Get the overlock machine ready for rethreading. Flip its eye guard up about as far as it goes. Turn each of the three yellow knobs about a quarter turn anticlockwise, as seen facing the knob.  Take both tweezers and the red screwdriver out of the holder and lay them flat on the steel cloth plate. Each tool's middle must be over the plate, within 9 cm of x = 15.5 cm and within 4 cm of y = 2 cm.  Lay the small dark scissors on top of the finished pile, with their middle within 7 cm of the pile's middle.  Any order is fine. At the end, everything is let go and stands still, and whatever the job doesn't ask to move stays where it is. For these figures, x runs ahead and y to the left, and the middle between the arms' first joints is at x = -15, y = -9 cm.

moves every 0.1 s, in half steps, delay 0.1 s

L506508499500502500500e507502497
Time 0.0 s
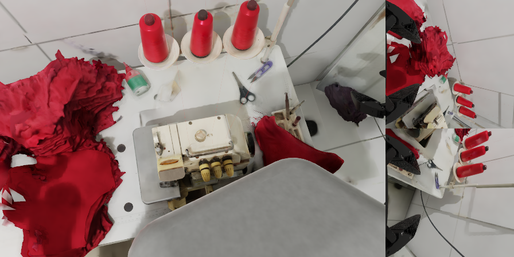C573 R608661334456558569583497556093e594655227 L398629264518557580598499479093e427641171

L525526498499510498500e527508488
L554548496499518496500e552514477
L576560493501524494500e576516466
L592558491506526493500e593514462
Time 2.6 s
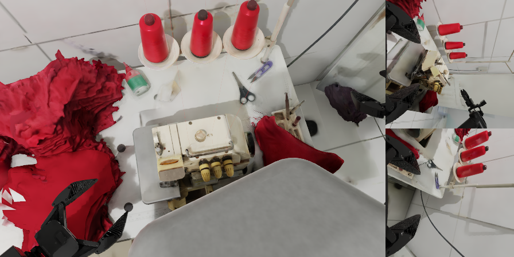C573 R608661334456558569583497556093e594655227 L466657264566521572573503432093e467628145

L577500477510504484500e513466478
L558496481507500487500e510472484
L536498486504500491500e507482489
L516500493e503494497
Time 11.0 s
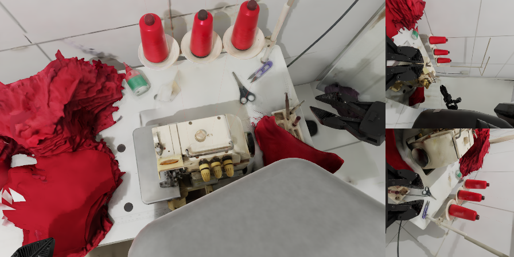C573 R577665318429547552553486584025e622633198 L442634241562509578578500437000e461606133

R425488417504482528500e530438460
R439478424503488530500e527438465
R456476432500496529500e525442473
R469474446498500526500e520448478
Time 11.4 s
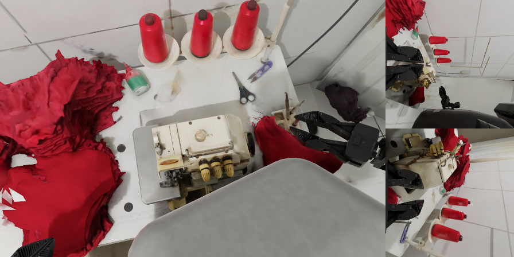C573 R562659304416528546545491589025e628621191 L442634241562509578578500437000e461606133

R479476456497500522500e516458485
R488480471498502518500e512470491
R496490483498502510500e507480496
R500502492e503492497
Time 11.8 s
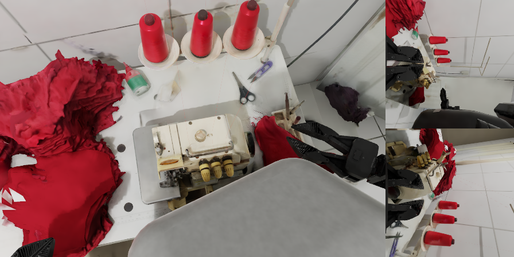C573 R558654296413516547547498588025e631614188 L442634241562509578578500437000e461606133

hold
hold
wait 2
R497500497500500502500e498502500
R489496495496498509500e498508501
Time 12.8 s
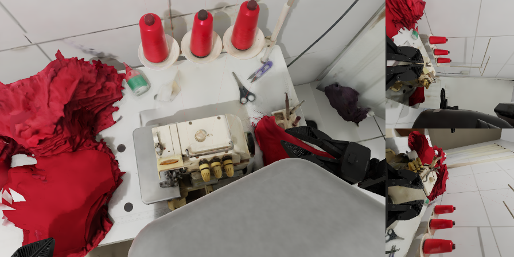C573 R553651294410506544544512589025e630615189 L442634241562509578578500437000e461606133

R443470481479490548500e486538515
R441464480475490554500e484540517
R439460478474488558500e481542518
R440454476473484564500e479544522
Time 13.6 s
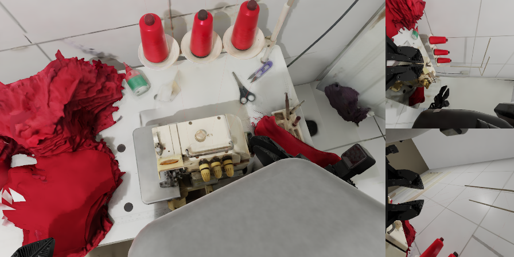C573 R532634285423447537494563577025e624631197 L442634241562509578578500437000e461606133

R467468484463478570500e473544537
R470478487462478567500e473540539
R472490487460478565500e472538541
R472504489459478562500e474536541
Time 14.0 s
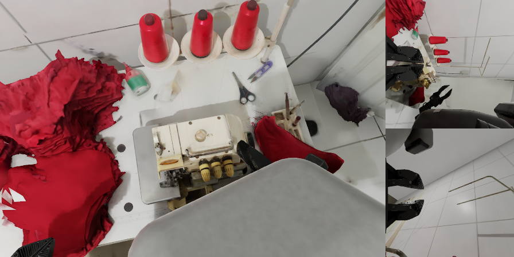C573 R527628283450426545451567555025e619639204 L442634241562509578578500437000e461606133

R470518489458478556500e474532543
R470530489458478550500e476528544
R468542486457478545500e478524542
R465552482457480537500e478522542
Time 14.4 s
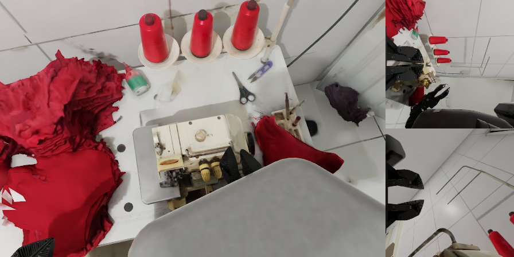C573 R523633281472428563420554527025e614645212 L442634241562509578578500437000e461606133

R464560477456482531500e480520541
R465566473457484525500e482516541
R466570471461484518500e483514539
R470568469464484512500e486512536
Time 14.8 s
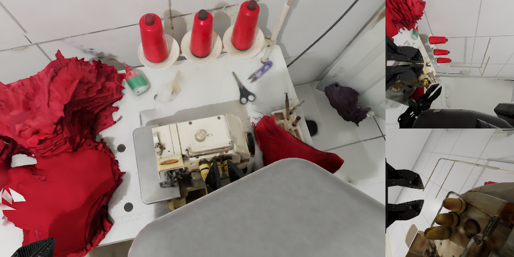C573 R517647278478446581409541502025e611648220 L442634241562509578578500437000e461606133

R477568468467488509500e488508534
R481564467472490506500e489508530
R484556470477490503500e490506526
R489548475480492499500e495504523
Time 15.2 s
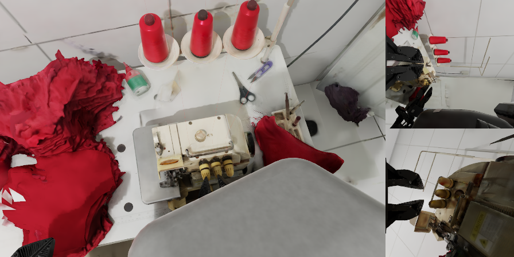C573 R514661272474464590407535487025e609650226 L442634241562509578578500437000e461606133

R492540480484494498500e495502519
R495528485490494498500e496502516
R496516491494496499500e498502510
R499506496e497500503
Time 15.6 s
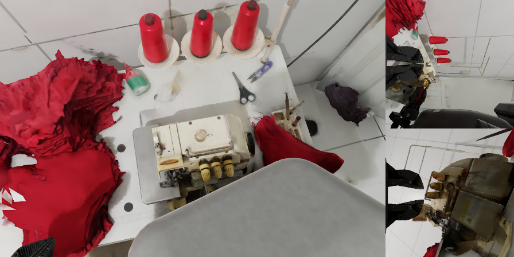C573 R513668268470474592408534480025e608650229 L442634241562509578578500437000e461606133

R500500500
hold
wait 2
R498500510
R496502518
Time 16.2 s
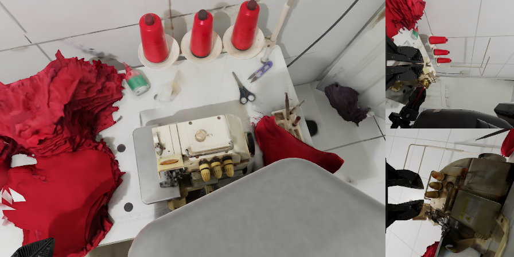C573 R513669268470475592408534479025e608650229 L442634241562509578578500437000e461606133

R496500516e503500478
R497500514e503498470
R501506513
R501504515
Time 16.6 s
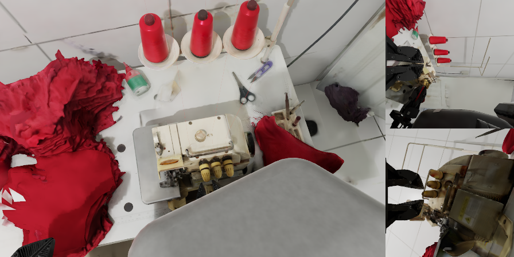C573 R512669271469475592408534479025e608650227 L442634241562509578578500437000e461606133

R500500508500500500487
R499500504500500500487e499500485
R500500502500500500490e499500485
hold
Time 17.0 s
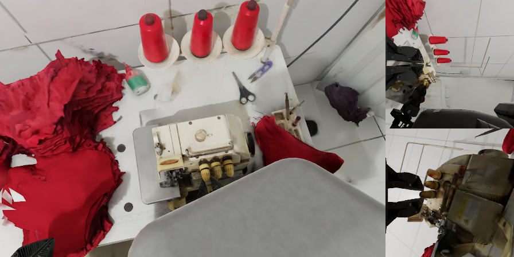C573 R512669272469475592408534479017e609650226 L442634241562509578578500437000e461606133

hold
hold
R500500500503498486506
R500500500509494469500
R500500500509490463500
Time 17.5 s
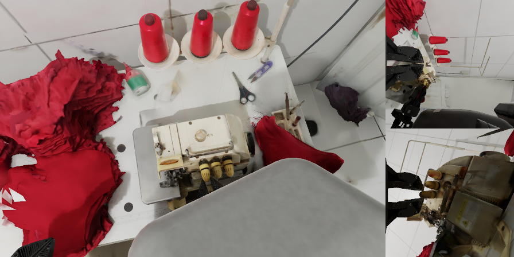C573 R512669272467475591411541479017e610649226 L442634241562509578578500437000e461606133

R500500500509490463500
R500500500509488463500
R498500500511488463500
R498500500511486463500
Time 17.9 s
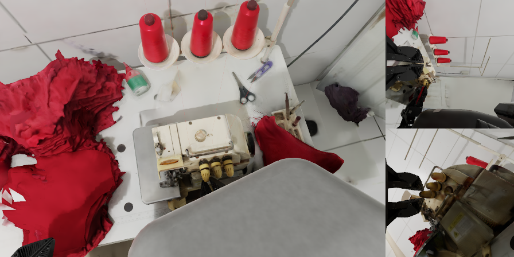C573 R512669272454480586427565477017e617644227 L442634241562509578578500437000e461606133

R498500500510486465500
R498500500510484465500
R498500500510484465500
R498500500510482465500
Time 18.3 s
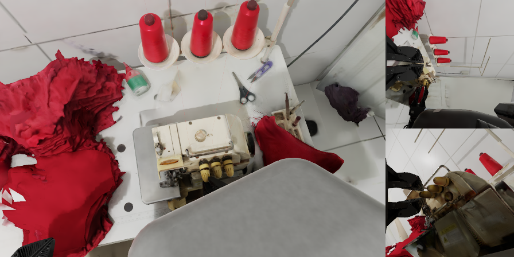C573 R512669272441486580449583477017e623640231 L442634241562509578578500437000e461606133

R499500498510482465500
R499500498508482465500
R499500498508480467500
R499500498506480466500
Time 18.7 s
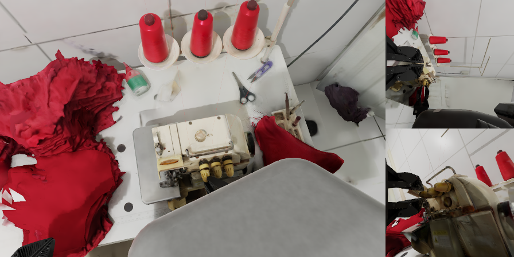C573 R511669272430497571475594479017e629634236 L442634241562509578578500437000e461606133

R499500498506480466500
R499500498506478466500
R499502498506476466500
R500500498503478468500
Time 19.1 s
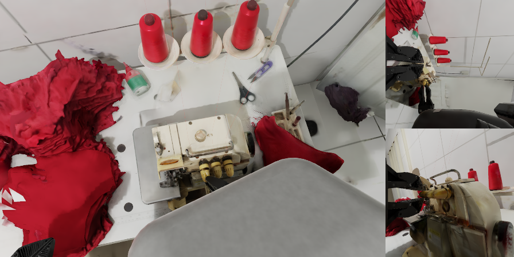C573 R511669272421512560502598482017e635626241 L442634241562509578578500437000e461606133

R500500498501478467500
R500500498502478466500
R500500500502478466500
R500500500500486482514
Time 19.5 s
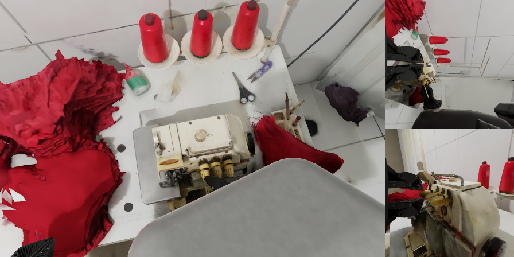C573 R511670272418531548528595486017e639617245 L442634241562509578578500437000e461606133

R500500500501496496508
R500500500500500500505
hold
hold
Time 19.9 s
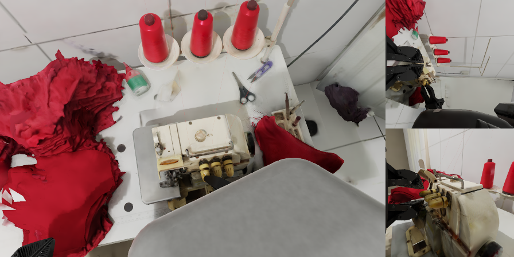C573 R511670272418535545533594487025e640614247 L442634241562509578578500437000e461606133

hold
R501498496
R502498492
R502498490
R503498488
R502498490
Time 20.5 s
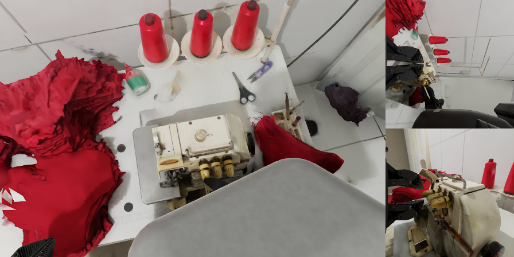C573 R511670270417535544533594487025e641614246 L442634241562509578578500437000e461606133

R502500492
R502494490
R504488484
R503490486
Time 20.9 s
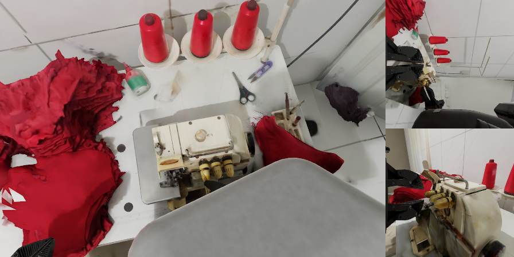C573 R511669268417535544533594487025e641614246 L442634241562509578578500437000e461606133

R503498495
hold
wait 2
R504500501497510514500
R505500503492518527500
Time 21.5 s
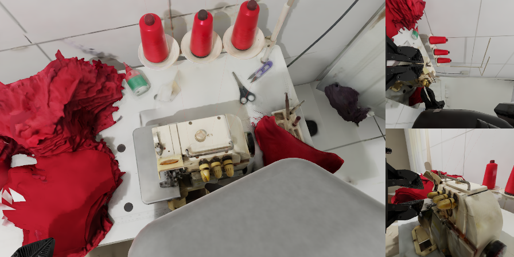C573 R512667268417533545531594487025e641614245 L442634241562509578578500437000e461606133

R507512496487520528500
R507508497489520528500
R505506497489520530500
R506508499489520530500
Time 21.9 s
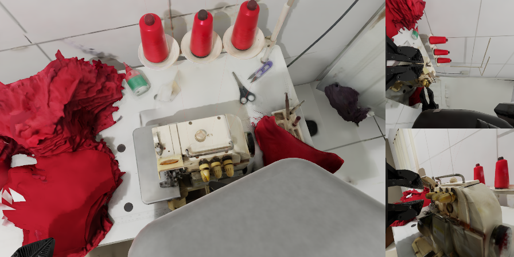C573 R513667268419519555507597477025e639619242 L442634241562509578578500437000e461606133

R506506501489520530500
R506506501489520530500
R506504501489522530500
R506506501491522531500
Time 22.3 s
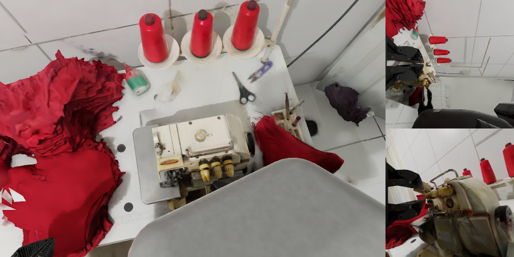C573 R515668268425506566481594470025e635626238 L442634241562509578578500437000e461606133

R504506501490520533500
R505508503489520530500
R507506506489522530500
R505504503489522530500
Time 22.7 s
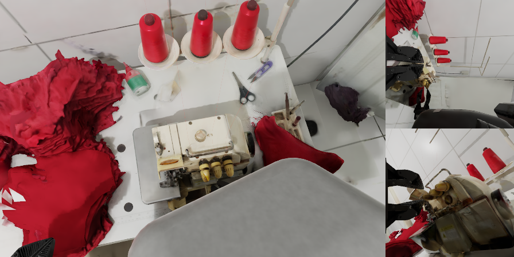C573 R517668269436495577456584468025e631632234 L442634241562509578578500437000e461606133

R506506501491522531500
R508506502491520531500
R507508504489520530500
R507506504489522530500
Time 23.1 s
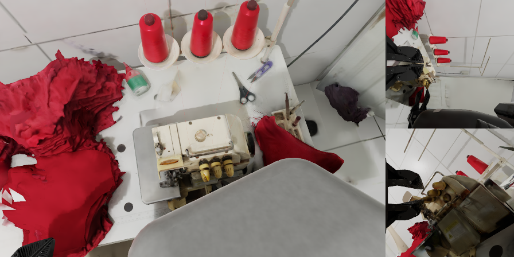C573 R518668269451489586433569471025e625638229 L442634241562509578578500437000e461606133

R502506511493516523500
R498508516495510513500
R499506520498508510500
R498502518498506510500
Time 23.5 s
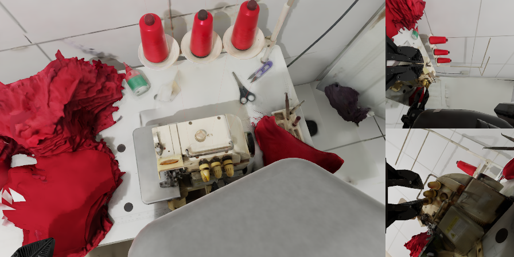C573 R519670272462487591421557475025e620642227 L442634241562509578578500437000e461606133

R498504518498506508500
R499500512499504506488
R499500506501502502488e498502489
R499500504502500500490e500500490
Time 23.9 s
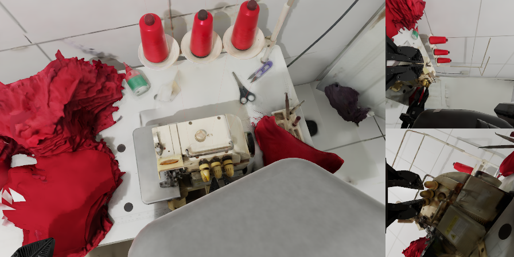C573 R519670274465486593418552477019e619644227 L442634241562509578578500437000e461606133

hold
hold
hold
R500502500504496484507
R500502500507494469500
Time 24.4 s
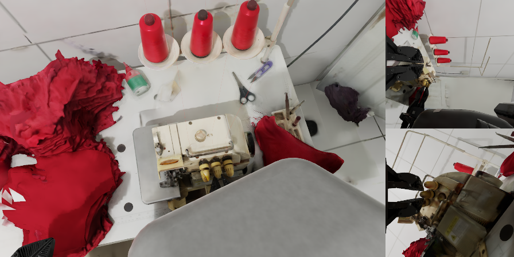C573 R519670274465486593419554477016e619643226 L442634241562509578578500437000e461606133

R500502500509490463500
R500500500509490463500
R500500500511488463500
R500500500512486466500
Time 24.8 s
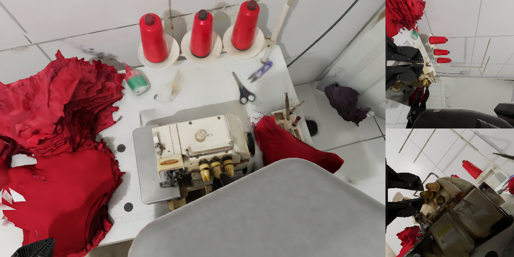C573 R519670274456490589437574477016e623640227 L442634241562509578578500437000e461606133

R500500500512484466500
R498500500512482466500
R498500500510482465500
R500500500510482465500
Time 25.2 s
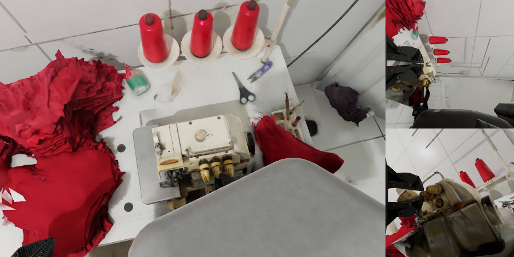C573 R519670274444495583461590479016e627636231 L442634241562509578578500437000e461606133

R498500500508482467500
R498500500508482467500
R499500498508482465500
R500502498508482465500
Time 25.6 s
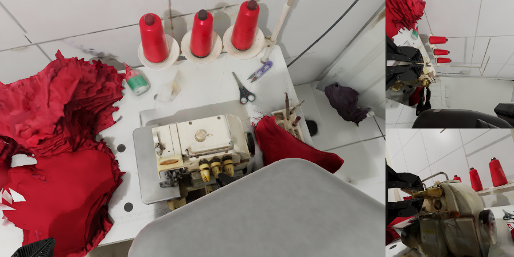C573 R518670274434505575487598482016e631631237 L442634241562509578578500437000e461606133

R500502498506480466500
R499502498504480466500
R500502498504480466500
R500502498502478466500
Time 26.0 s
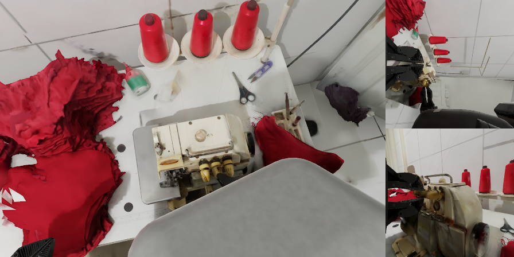C573 R518670274427519566514598487016e635625242 L442634241562509578578500437000e461606133

R500502500502478466500
R502500500502480466500
R502500500500480465500
R502500500500480465500
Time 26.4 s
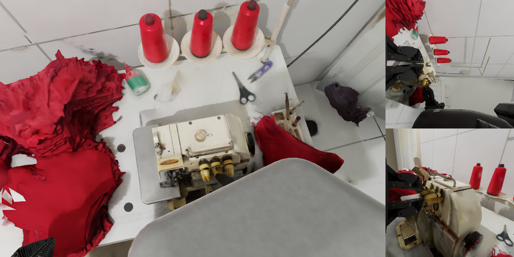C573 R518671274425537555539592492016e639616246 L442634241562509578578500437000e461606133

R502500500501488480514
R501500502499498494509
R501500502500500500506
R498496500
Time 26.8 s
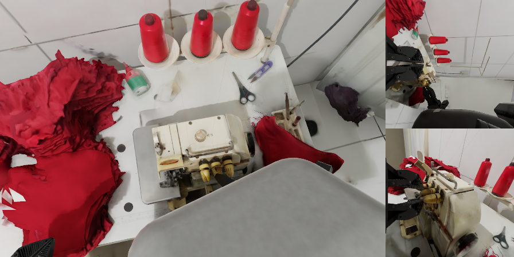C573 R519671274427546550551586495024e641611247 L442634241562509578578500437000e461606133

hold
hold
R501498496
R500496492
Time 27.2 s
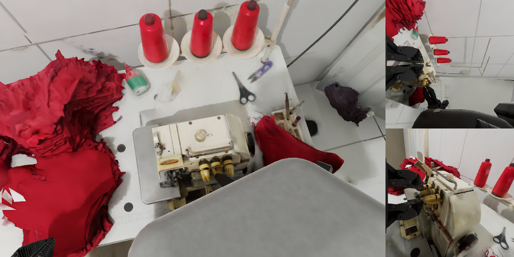C573 R518671274426546550550586495025e642611247 L442634241562509578578500437000e461606133

R502498490
R503498488
R503498488
R502500492
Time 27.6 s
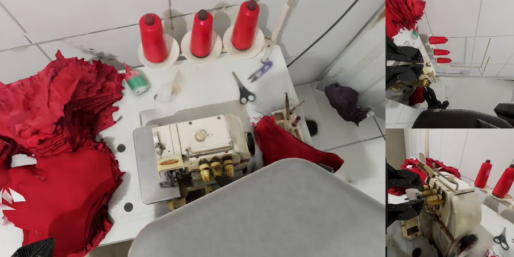C573 R519670272426545550550586496025e642611247 L442634241562509578578500437000e461606133

R503496488
R504488482
R504492484
R501498494
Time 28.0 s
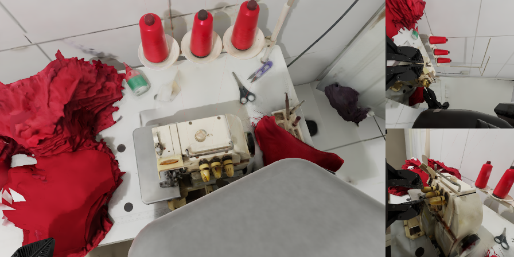C573 R519669270426545550550586496025e642611246 L442634241562509578578500437000e461606133

hold
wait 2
R502500500494508515500
R504500501491514529500
R508510494490514533500
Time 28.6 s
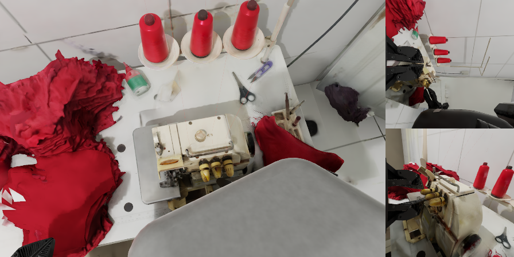C573 R519668270425540552543590492025e642611245 L442634241562509578578500437000e461606133

R508508494490514533500
R507508496491514531500
R505506497490516533500
R504506499490516533500
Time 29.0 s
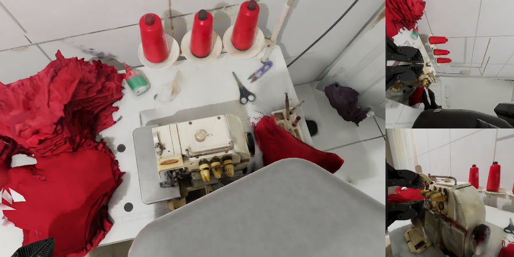C573 R521668270422525558518597483025e641615244 L442634241562509578578500437000e461606133

R504504499490514533500
R504502501492514533500
R505504503492516533500
R504504501492516535500
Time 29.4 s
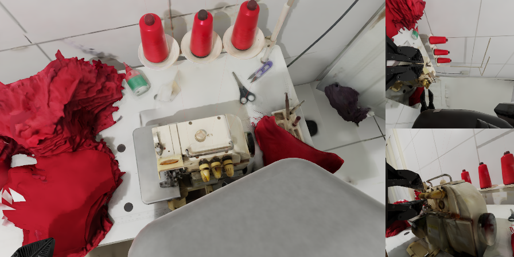C573 R522668270425510566492597476025e638620242 L442634241562509578578500437000e461606133

R504504501492514535500
R506506501490514533500
R507506504490516533500
R506504501492516533500
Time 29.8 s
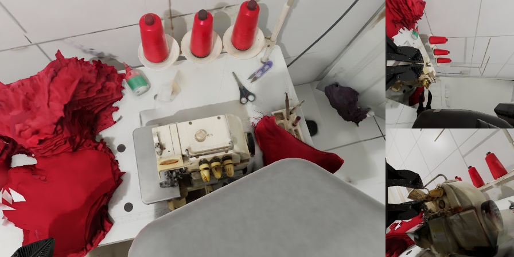C573 R523668270432496573465589472025e635625241 L442634241562509578578500437000e461606133

R504506501492516533500
R506506501490516533500
R506506501490516533500
R506506501492514533500
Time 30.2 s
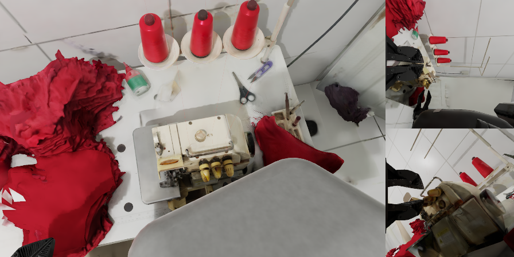C573 R525668271443486581441576472025e630632238 L442634241562509578578500437000e461606133

R506506501492514533500
R506506501492516533500
R506506501490516533500
R502506509492512525500
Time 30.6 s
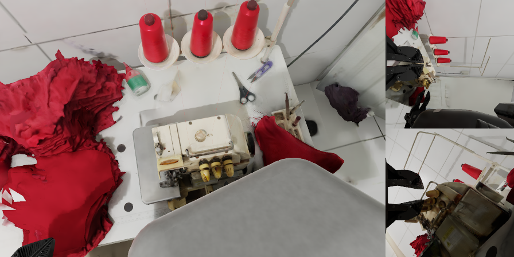C573 R526669271457478588421557476025e625638235 L442634241562509578578500437000e461606133

R500506516496508516500e488514473
R500504518497506512500e493510470
R502506517498506510500
R501506515498504508500
